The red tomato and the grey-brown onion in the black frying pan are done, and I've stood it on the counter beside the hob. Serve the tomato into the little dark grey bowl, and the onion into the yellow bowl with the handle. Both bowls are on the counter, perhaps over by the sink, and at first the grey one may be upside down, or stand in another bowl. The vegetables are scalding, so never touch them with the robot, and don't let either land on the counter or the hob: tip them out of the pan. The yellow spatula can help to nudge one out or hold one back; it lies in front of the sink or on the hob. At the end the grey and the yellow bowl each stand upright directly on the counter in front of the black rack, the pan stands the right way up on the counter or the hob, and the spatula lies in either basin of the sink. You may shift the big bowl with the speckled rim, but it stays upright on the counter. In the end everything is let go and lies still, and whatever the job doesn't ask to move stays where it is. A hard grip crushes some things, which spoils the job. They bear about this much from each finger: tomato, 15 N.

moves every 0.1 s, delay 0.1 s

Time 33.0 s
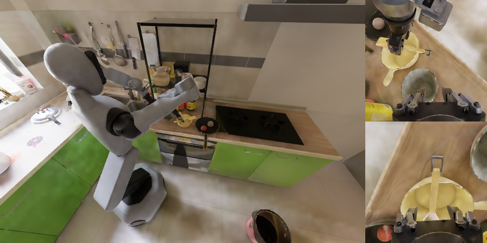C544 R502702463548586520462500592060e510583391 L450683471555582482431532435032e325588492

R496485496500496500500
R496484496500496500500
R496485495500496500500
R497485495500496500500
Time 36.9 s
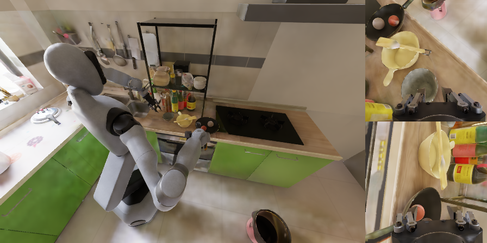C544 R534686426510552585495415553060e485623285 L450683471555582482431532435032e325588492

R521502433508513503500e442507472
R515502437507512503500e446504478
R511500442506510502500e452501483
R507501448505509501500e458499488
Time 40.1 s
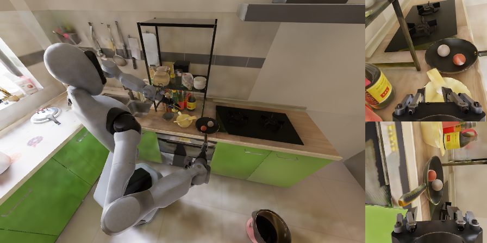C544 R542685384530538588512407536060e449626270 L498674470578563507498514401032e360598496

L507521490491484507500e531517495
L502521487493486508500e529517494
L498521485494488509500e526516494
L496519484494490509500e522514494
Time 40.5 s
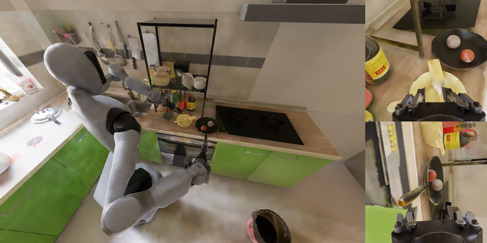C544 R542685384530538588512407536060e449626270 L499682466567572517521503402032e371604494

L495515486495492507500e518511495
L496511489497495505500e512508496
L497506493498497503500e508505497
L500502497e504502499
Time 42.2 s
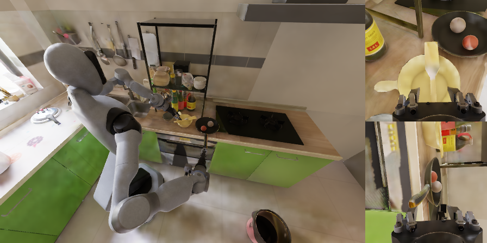C544 R542695384528526592508403525060e455629272 L498692461558579519531500405056e379611491

R501515502505499499500 L501507501500500499500
R502513505506499499500e520505507 L501508500
R503514505506499499500e524501508 L500509500
R501516504505498499500 L501508501500500499500
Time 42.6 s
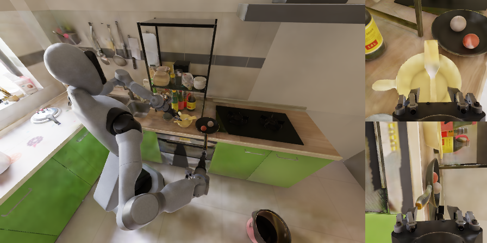C544 R542700385527519594506402518060e461631274 L498695461559578519531500405056e379613491

R502517503505498499500 L502508501
R503512504504499499500 L501507500
R504507508503499499500e518503508 L501505500
R504502513504499499500e520500508 L500503499
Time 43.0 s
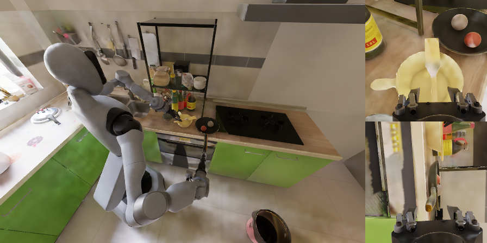C544 R543705387525513596504401512060e466636277 L498697461560578519531499405056e380614491

R504500516504499499500 L500503500
R504501515504500499500 L500503500
R505499515504499499500 L500504500
R504499515504499499500e515505509 L500504500
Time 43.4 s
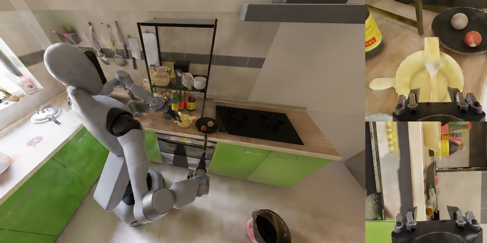C544 R544706392524508597502400507060e472638280 L498698461560578519531499405056e380615491

R504499515503499499500e515504510 L500503500
R503501513503499499500 L501503500
R504499512503499499500 L501503500
R504499511503499499500 L500503500e502496499
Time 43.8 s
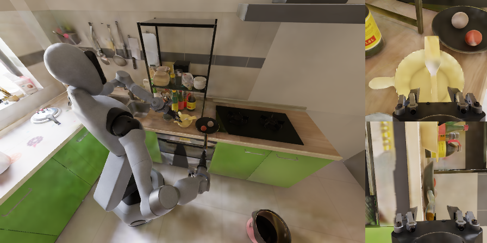C544 R545706398523503597501400503060e476640284 L499699461560578519531499405056e380615491

R503499511 L500502499e502495499
R503499510502500500500e509503507 L500501500
R503499509502500500500e509501506
R503499508502499499500 L501501500
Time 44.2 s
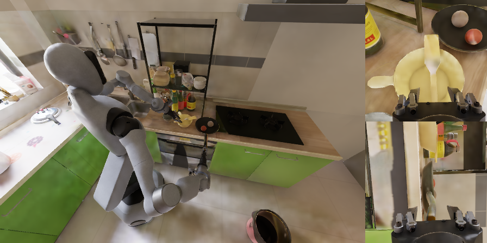C544 R546707402522501597500400501060e478643286 L498700461560578519531499405056e380615491

R503498507
R502498506502500499500 L500501500
R502499506
R502499506 L500501500501500499500
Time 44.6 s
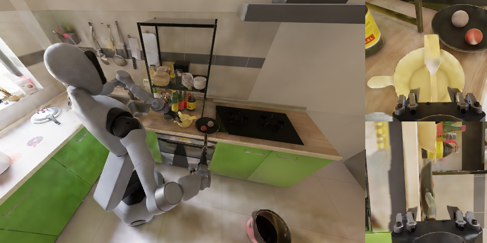C544 R547706404522499598499400499060e480645288 L499700461560578519531499405056e380615491

R502499505502500500500e507501505
R502499505e507501505 L499502499
R502499505 L500501500
R503498506502500499500 L500502500
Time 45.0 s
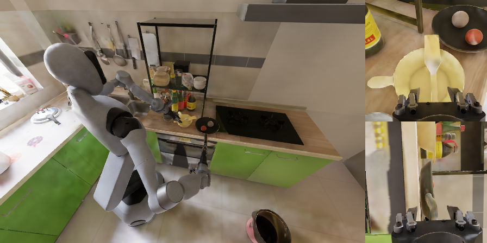C544 R547707406522497598499400497060e481646289 L499701461560577520531500405056e380615491

R503498506
R502499505
R501499505501499500500
R501500506 L501501500
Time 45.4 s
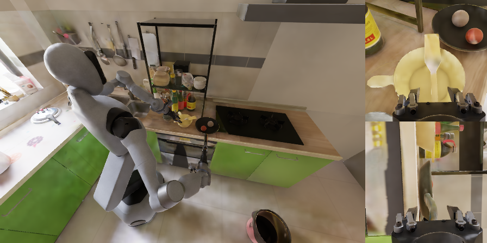C544 R548706408521496598498400496060e482647290 L498701461560577520531500405056e380615491

R502499504
R501499502
Re504498502
Re504498502
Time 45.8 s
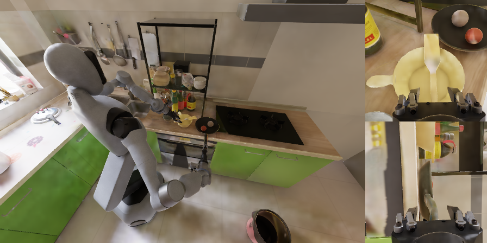C544 R548707409521495598498400495060e482648291 L499701461560577520531500405056e381615491

R501498500
R501498500
R501498500
hold
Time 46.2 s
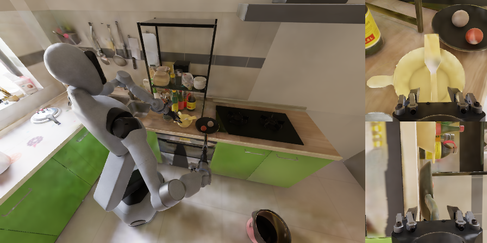C544 R548707409520495598498400496060e483647291 L499701461560577520531500405056e381615491

hold
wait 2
R500500500501500500460 L500500500500500500460
R500500500501500500460 L500500500500500500460
R500501500500500500460 L500500500500500500460
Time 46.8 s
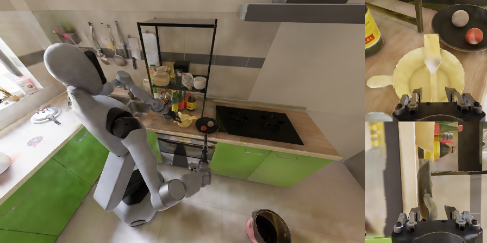C544 R548706409521494598498400494040e483647291 L499701461560577520531500405036e381615491

R499501500500500500470 L500500500500500500474
R499500500500500500482 L500500500500500500477
R500500500500500500485 L500500500500500500477
R500500500500500500485 L500500500500500500478
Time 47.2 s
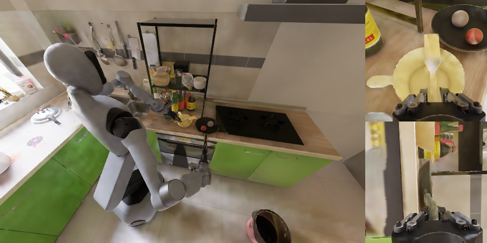C544 R548706409521494598498400495016e483647291 L499701461560577520531500405024e380615491

R500500500500500500485
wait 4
R499497500 L498494500500502500490
R498493500 L496489500500503500490
R498490500 L494485502500503500490
R499488500 L495483501500503500490
R499486501 L495483501500503500490
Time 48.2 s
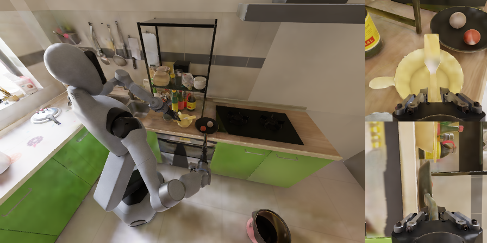C544 R547705408521496598499400496016e483645290 L497698461561578517528500404024e378613492

R500484502 L495483501500503500490
R500482502 L495483501500503500490
R501482502 L496485501
R501478503503500499490 L496486500500502500490
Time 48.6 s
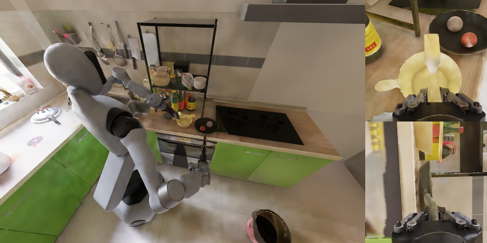C544 R546704407520498598499400498016e483642288 L495693461561578515524500403024e374608493

R500475503503499499490e505485497 L495485500500503501490
R499473503503499499490 L495483501500503500490
R498473502504500499490 L495482502500503500490
R499473502504500499490 L494484501500503500490e492478500
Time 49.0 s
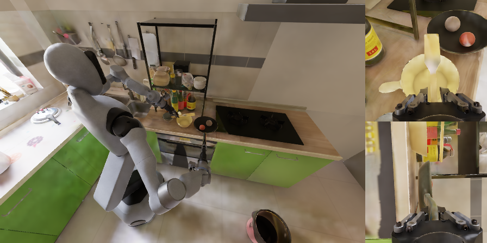C544 R545699407519498598499400498016e484637287 L493688462561578512520500402024e372604494

R499474503503500499490 L495483501500503500490e493475499
R499474503 L494483502501503500490
R498476503503499499490 L495486502
R495479502503499500490 L494487500500502500490
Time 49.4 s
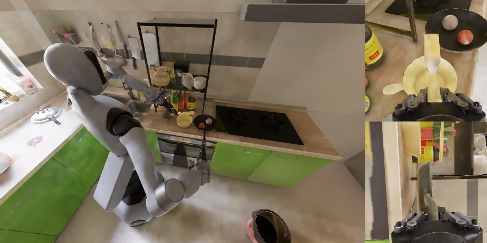C544 R543693406519498598499400498016e482633285 L491682462561578510516500401024e368597494

R492481501503499500490 L493486500500504500490e492477497
R490481501503499499490 L493484501500504500490e491472496
R489481501503498499490 L492484503501503501490
R489482501503498499490 L492486502501503501490
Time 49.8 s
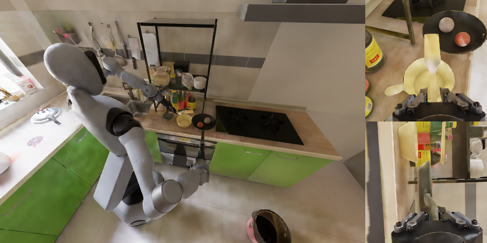C544 R539690406518498598499400498016e480630283 L489677461561579507511500401024e365590493

R489482500503499499490 L492486501500503500490
R489482500503499500490 L493485500500503500490e490473494
R492483501503499500490 L495487501e495470491
R491486502503499499490 L491491502502503500490
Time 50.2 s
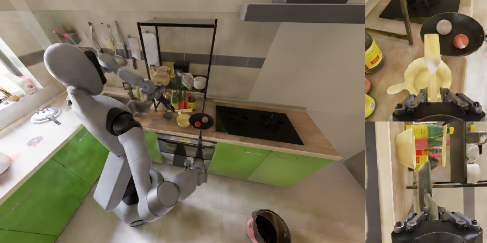C544 R535687405516498599500400498016e477628280 L486672462561579504507499400024e361584492

R489489501503499499490 L486497499501505501490
R486490500503498499490 L484498499500505501490e486484495
R487488500504498499490 L485498499500504500490e488479493
R487487500504498499490 L484497501501504500490
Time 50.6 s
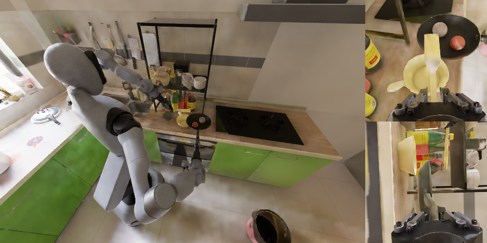C544 R529687404514498599499400498016e475627279 L481671461561580500501500400024e357578491

R487488500503498500490 L483498500500504501490
R486489500503498500490 L484498499500504501490
R490488501503499499490 L488498499500503500490e492482492
R490488501503499499490 L488499498500503500490e494478490
